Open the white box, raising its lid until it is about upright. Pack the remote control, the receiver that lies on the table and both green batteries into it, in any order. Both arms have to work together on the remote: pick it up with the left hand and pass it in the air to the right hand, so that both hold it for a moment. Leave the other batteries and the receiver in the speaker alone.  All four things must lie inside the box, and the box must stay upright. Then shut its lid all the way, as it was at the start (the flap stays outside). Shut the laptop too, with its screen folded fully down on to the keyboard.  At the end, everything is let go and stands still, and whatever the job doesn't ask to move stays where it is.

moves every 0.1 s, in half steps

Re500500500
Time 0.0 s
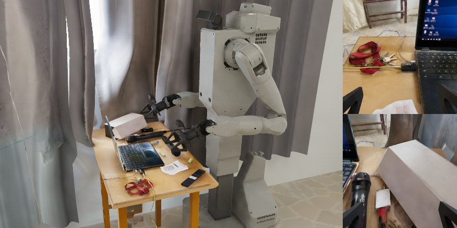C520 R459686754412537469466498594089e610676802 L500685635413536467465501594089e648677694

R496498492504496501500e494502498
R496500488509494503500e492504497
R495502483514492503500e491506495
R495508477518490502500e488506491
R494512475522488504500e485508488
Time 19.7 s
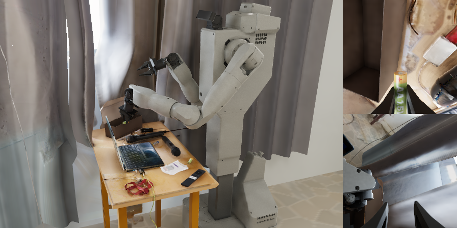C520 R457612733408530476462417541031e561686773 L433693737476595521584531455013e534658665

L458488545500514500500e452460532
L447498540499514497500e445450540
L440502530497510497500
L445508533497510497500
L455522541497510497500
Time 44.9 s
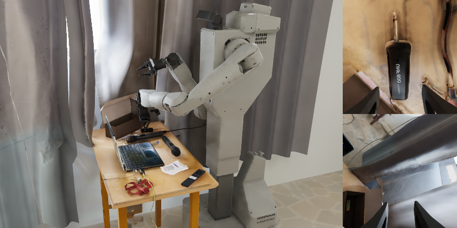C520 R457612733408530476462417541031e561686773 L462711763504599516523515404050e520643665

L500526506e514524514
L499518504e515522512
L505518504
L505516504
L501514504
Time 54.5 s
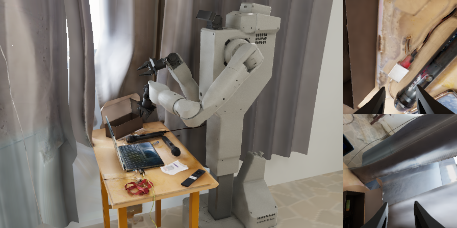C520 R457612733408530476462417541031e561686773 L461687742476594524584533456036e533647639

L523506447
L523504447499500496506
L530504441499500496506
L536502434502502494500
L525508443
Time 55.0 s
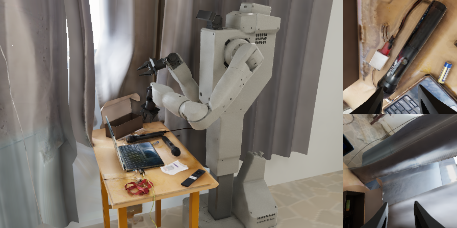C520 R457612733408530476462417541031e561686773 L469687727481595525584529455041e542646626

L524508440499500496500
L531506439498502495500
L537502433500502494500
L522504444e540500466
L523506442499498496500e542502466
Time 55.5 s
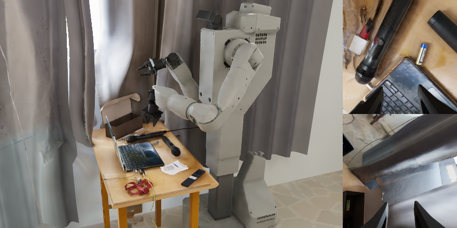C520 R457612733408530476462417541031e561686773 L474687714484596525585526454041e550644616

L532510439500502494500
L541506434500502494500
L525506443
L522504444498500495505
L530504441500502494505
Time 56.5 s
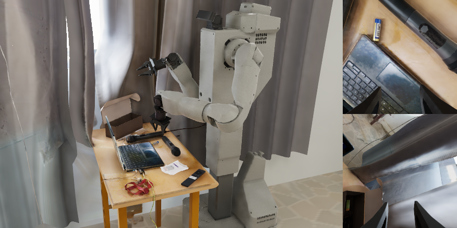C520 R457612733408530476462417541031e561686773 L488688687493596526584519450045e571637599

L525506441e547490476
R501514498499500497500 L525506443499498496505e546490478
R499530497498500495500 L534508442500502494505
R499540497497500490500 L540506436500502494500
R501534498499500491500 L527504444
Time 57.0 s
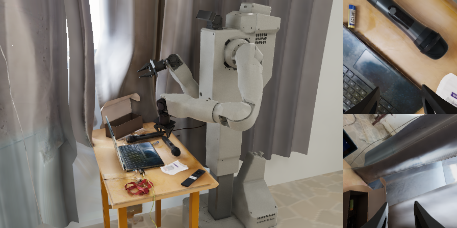C520 R457615733408531475461418542031e563686773 L494688674497596526584516449049e581633593

R498544495498500489500 L524502445499500496500
R497562490495500483500 L530504441
R496578492494500481500 L535504432500500494500
R498558495497500486500 L527506442
R498560495497500484500 L526504446499500496500
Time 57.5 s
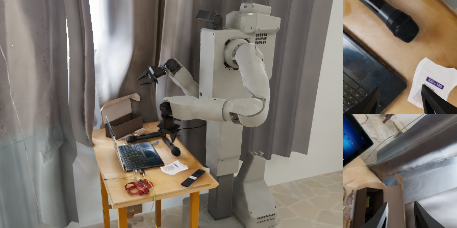C520 R457627732413540473451425544031e572686774 L501688659502597526585513449049e592626587

R496568492495500483500 L529502443499502496500
R497580490495500479500 L535502432500500494500
R500564494497500484500 L527502444e540484489
R499558496497498484500 L527504444499500496505e539486493
R501564496494498481500 L536508443500502494505
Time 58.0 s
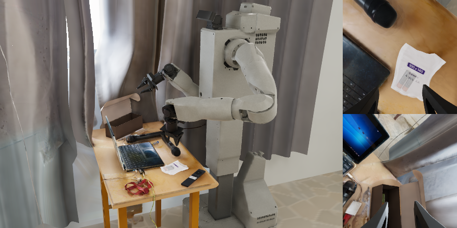C520 R457640731418550471443433547031e577686773 L507687646505596527584511447052e600621584

R501576498495500477500 L543510435501502492500
R502558494498500482500e513500505 L527506442
R503548499495500483506e504500508 L527504444497498497500
R505550504494498481506 L531502439499500496500
R504558508494500476500 L536502434500502494500
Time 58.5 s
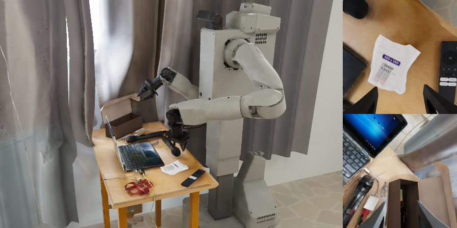C520 R457653731427560467433445550036e579686773 L514688633510596527583507445054e608615581

R503544503496500482500 L527502444
R504534506496500482505 L526502446498500495505
R507534511495498479505 L530502441500500494505
R505538515493500478500 L537502433500500494500
R501526509495500485500 L529502444
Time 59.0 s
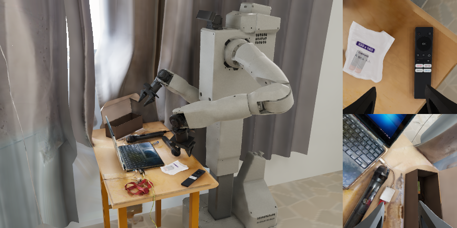C520 R459661734438570464424460552040e579686774 L521688618514595527583503444058e615609580

R504526508495500483500 L527504448499500496500
R505528510495498479500 L527506448
R502526511495500483500 L524506456499500496500
R497522508498500489505e491500495 L520518463
R499522502498500489505 L511526476
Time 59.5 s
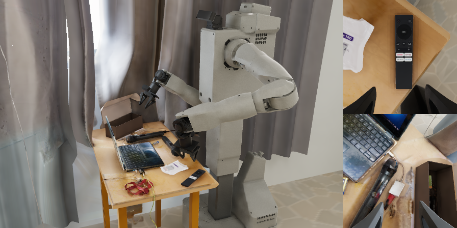C520 R461666737447575461420471552042e577686775 L525689608516595526583502444058e619605580

R497520497497500490500 L508528484
R492516497 L507526492
R491516495 L501522496
R493516491 L499520502
R492516493 L499520502
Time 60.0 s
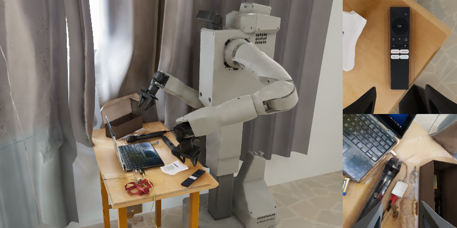C520 R460669736450577460419475553044e576686773 L526694605516595526583501444058e619607580

R494516494 L502520501e496520505
R492516493 L502522501e498520506
R494514494 L507522505
R498510495 L511518506
R498506495 L503506503
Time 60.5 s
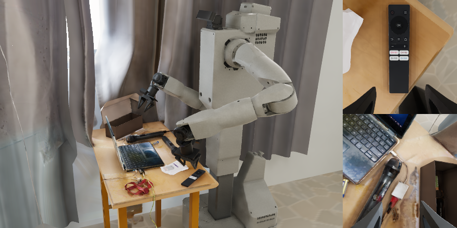C520 R459671736450577460419475553044e577686772 L526698605517595526583501444058e618609581

R499504497e495502507 L499504502
R499506497e495502507
R498506499
R498506499
hold
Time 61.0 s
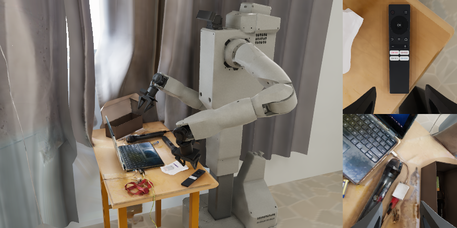C520 R459671735451577460419475553044e576686773 L526698605517595526583501444058e618609581

hold
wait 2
L497524497
L495550492
L494562494
L496560499501502496500
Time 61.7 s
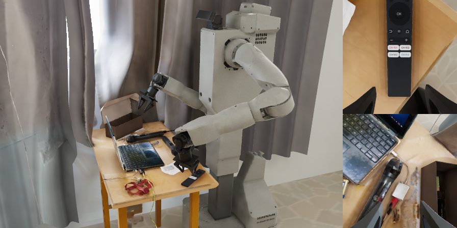C520 R459672735451577460419475553044e576686773 L525707604517595526583501444058e616614582

L496548499
L494536498
L496526499
L498522499
L498520499
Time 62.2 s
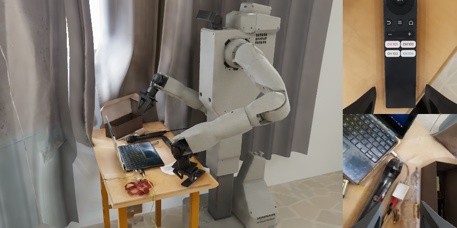C520 R459672735451577460419475553044e576686773 L523714603517595526583500444058e613619583

L498518499
L500516500
L500514500
L500516500
L500514500
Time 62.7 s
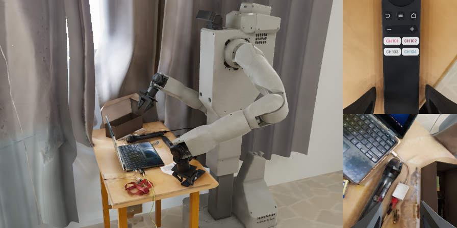C520 R459672735451577460419475553044e576686773 L523718602517595526583500444058e612620584

L502508501
hold
hold
hold
L500500500500500500460
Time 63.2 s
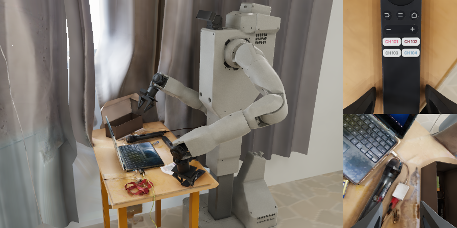C520 R459672735451577460419475553044e576686773 L523719603517595526583500444058e612621584

L500500500500500500460
L503500499500500500460
L503500499500500500460
L501500498500500500460
L500500500500500500460
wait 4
L496474505502502505490
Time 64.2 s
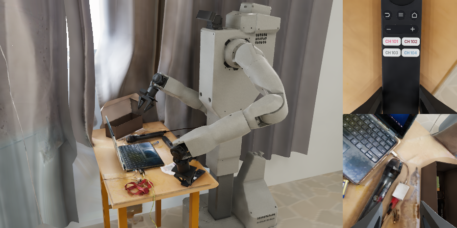C520 R459672735451577460419475553044e576686773 L523719603517595526582501443040e612620584

L493450508503502510490
L483420517507502517490
L475404516507502522490
L465412532508502524490
L462430548508502524490
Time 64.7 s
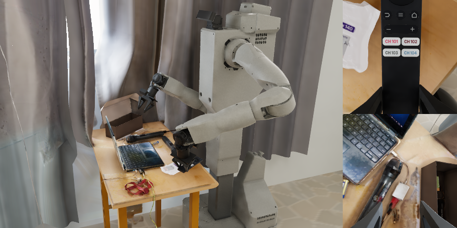C520 R459672735451577460419475553044e576686773 L518701610502595532580518442040e617612581

L463460561509504522490
L464478566509504522490
L464484566510504520490
L476490542507502511490
L474490544506502513490
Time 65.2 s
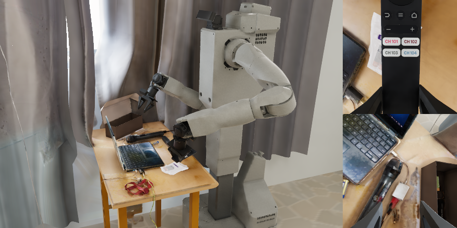C520 R459672735451577460419475553044e576686773 L511696623489591539574534442040e618613582

L465490555507502517490
L460490569508502520490
L471492557507502515490
L472492554507504515490e494530511
L464490557508504518490e491534512
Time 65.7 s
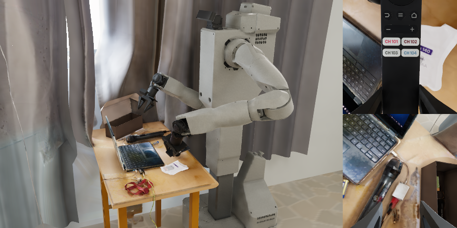C520 R459672735451577460419475553044e576686773 L503694635476587543567547443040e616617583

L463494572510502519490
L480500563509504512490
L473492556508504513490
L464490557508502518490
L459488566510502520490
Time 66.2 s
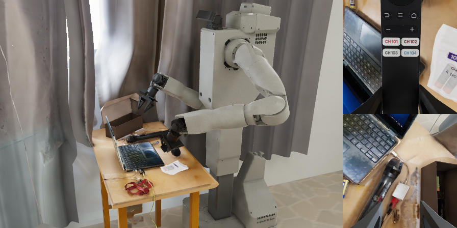C520 R459672735451577460419475553044e576686773 L495694649465580549558559444040e613624585

L471488557507502515490
L473490556508502513490
L466490560508502518490
L461490567510504520490
L473490558508504513490
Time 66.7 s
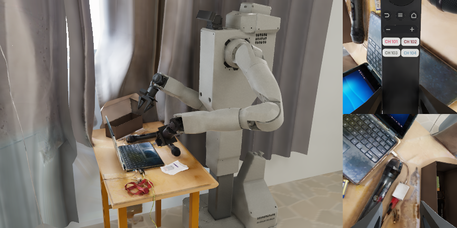C520 R459672735451577460419475553044e576686773 L488692663456571555547570447040e609632589

L471490556508502513490e486542522
L466488560508502518490e485548529
L463490572512502521490
L476494561510504514490
L474492554508502513490
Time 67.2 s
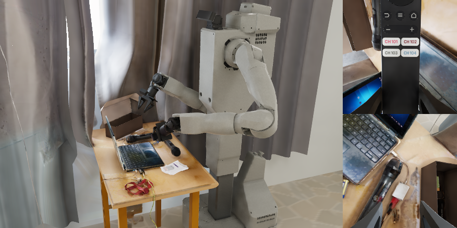C520 R459672735451577460419475553044e576686773 L482690677448561560536579451040e605642595

L466488560508502518490
L457486565510502520490
L470488555508502513490
L473488556508502513490
L466486560508502518490
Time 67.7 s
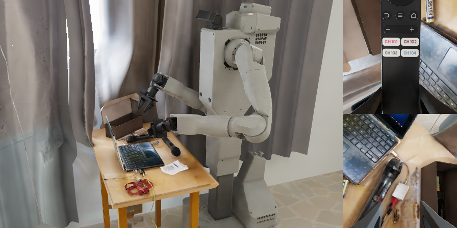C520 R459672735451577460419475553044e576686773 L475689689442551564525585454040e601649601

L459486566510502520490
L471488556510504514490
L472486554509504516490
L463482557510502520490
L457486561509502522490e471544551
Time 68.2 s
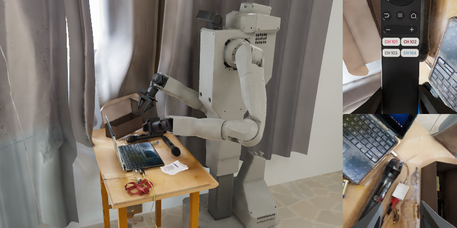C520 R459672735451577460419475553044e576686773 L466687702435536567508591459040e594658610

L473486550508502513490e479532539
L472480549510504519490
L459472549513504528490
L461482531509500522490
L463472533513504524490
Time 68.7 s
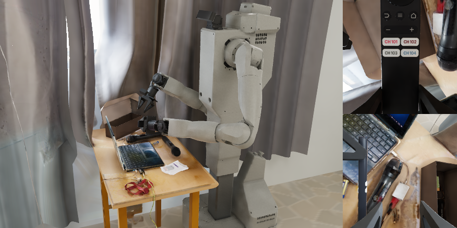C520 R459672735451577460419475553044e576686773 L459683713433518572490594468040e589665619

L464464529513506528490
L464476517510502520490
L469476514508502518490
L475474516508502520490
L476476515507502517490
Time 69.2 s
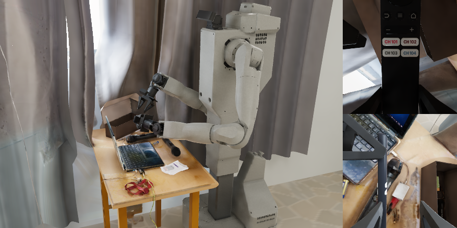C520 R459672735451577460419475553044e576686773 L452679717433500574472593475040e584667624

L480480514506502513490
L481484510507500511490
L484482509507500511490
L486484510505502510490
L484482509505502510490
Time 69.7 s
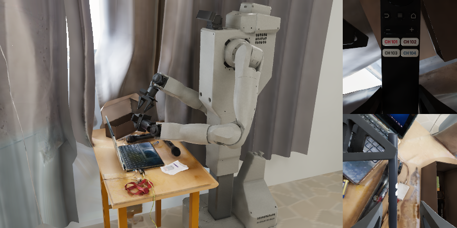C520 R459672735451577460419475553044e576686773 L449677719435492575464591479040e580669628

L485480507505500510490
L490484505502500507490
L495490502
L496490501
L496490501
L497490501
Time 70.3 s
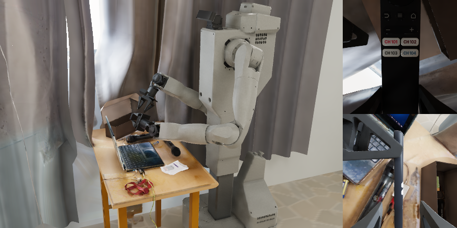C520 R459672735451577460419475553044e576686773 L448676720435489575461590480040e579669629

L497492501
L499494502
hold
hold
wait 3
R493512495
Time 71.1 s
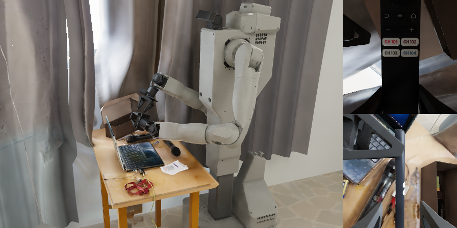C520 R458672735450577460419475553044e576686773 L448675720435489575461590480040e579669629

R490522492
R491528488
R495518492
R495514492
R494514494
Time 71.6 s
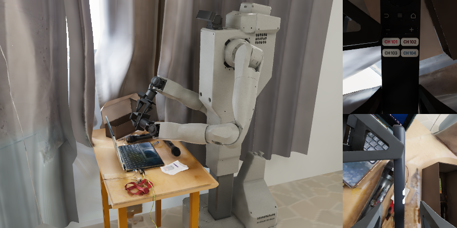C520 R456676734450577460419475553044e577686771 L448675720435489575461590480040e579669629

R495514492
R495512492e494500504
R493512491e494502506
R494510494
R496506499501500498492
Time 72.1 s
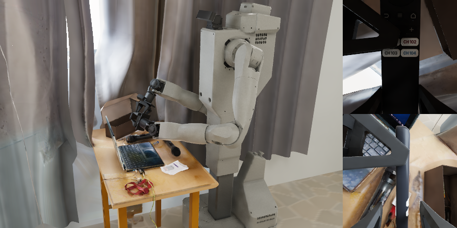C520 R455679731451577460419475553043e577686771 L448675720435489575461590480040e579669629

R498502499499500497492
R499500502500500500485
R500500500500500500485
R502500501500500500485
R502500501500500500486
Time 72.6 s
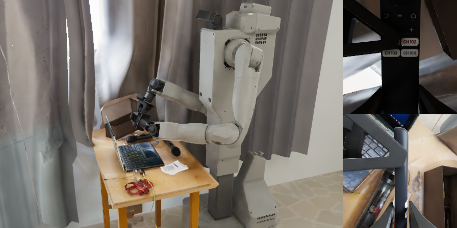C520 R454679731451577460419476553016e576686771 L448675720435488575461590480040e579669629

R500500500500500500488
R500500500500500500491
R500500500500500500495
R500500500500500500495
R499500502500500500495
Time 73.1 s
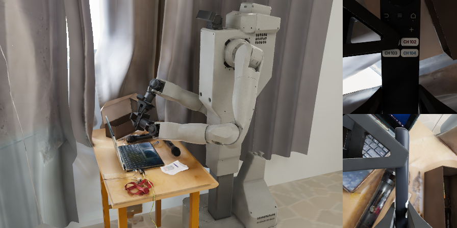C520 R454679731451577460418476552013e576686771 L448675720435488575461590480040e579669629

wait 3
L500502500500500500518
L500500500500500500518
L500500500500500500517
hold
hold
